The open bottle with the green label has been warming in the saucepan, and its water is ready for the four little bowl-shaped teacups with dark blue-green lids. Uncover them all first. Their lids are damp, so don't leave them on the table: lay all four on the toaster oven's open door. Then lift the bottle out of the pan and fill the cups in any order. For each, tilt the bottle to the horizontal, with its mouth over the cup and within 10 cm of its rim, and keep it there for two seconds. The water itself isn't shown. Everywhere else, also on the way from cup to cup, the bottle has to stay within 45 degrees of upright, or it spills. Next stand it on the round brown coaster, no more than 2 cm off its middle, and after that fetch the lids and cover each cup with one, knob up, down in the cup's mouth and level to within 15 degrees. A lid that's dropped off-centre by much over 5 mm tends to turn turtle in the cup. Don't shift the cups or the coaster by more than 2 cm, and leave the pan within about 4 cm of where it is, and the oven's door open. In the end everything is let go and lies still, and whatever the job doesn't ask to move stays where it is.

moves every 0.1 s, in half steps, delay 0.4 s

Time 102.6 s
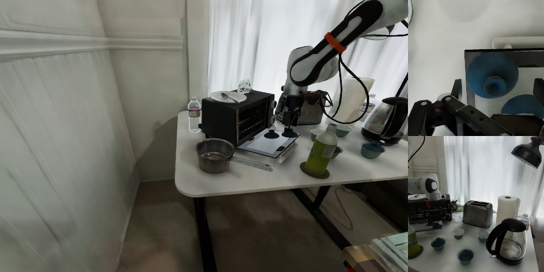C529 R602590425510599492428502430083e638454345

hold
hold
hold
hold
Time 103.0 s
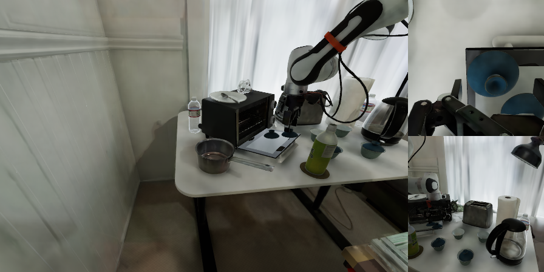C529 R602590426509599492429500429083e638454345

R500500500498500499460
R503502502498500499460
R503502502498500499460
R504502500498500499460
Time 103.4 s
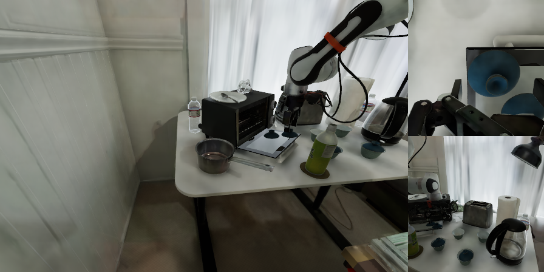C529 R602591426509599492429500429083e638455346

R503502499498500499460
R503500499498500499460
R503498499498500499460
R504498498498500499464
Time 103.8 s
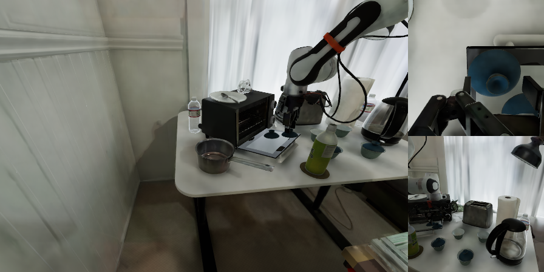C529 R602591426509599491429500429058e638455346

R503498499500500500472
R501500498500500500472
R505476498500500500472
R509452500
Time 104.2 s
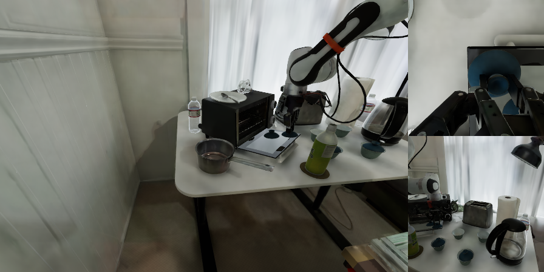C529 R602591427509599491430500429027e638455346

R541436505503512502490
R571424508507522504490
R622434512513540505490
R660450510518556508490
R673472506520564509490
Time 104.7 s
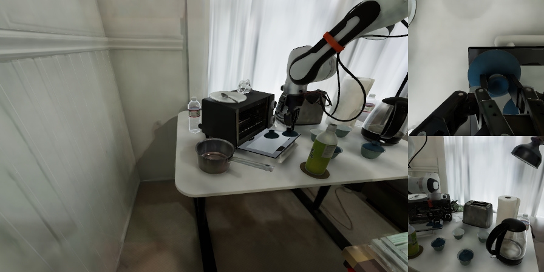C529 R603588427509599491429500430027e640454346

R671490502523564513490
R639504498520554509490
R609514495518544508490
R565524491515532506490
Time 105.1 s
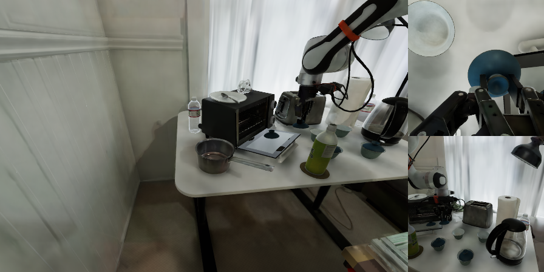C529 R623581433504600495415501447027e646449343

R535532490511524504490
R514530492508514502490
R503528495507510499490
R501526498507506499490
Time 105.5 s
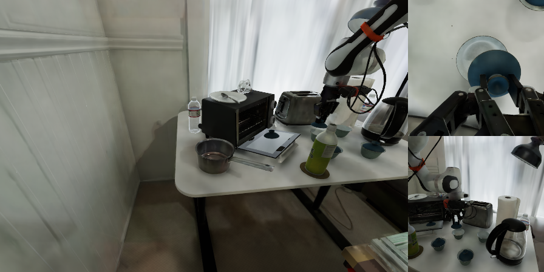C529 R643584435499600501405500468027e653447341

R500526500507506499490
R498524499507506499490
R498524499507504499490
R498518499507504499490
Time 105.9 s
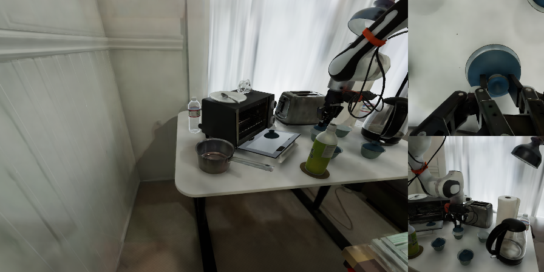C529 R645587434499600502404499472027e653448343

R498512499506504501490
R498506499506504501490
R498502499506502501490
R500500500505502498490
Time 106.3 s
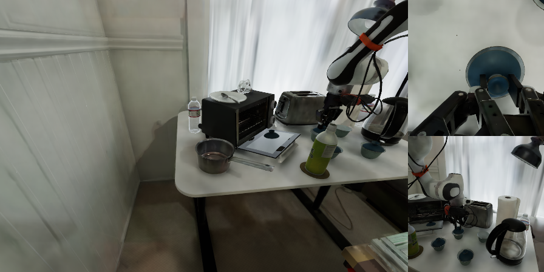C529 R645591434499600503404500472027e653449344

R500500500505502498490
hold
R498502499
R495502504
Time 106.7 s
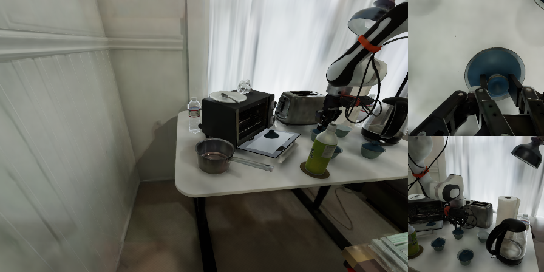C529 R645591434498600503404499473027e653449345

R497500505
R497500505
R500500504
R500500504
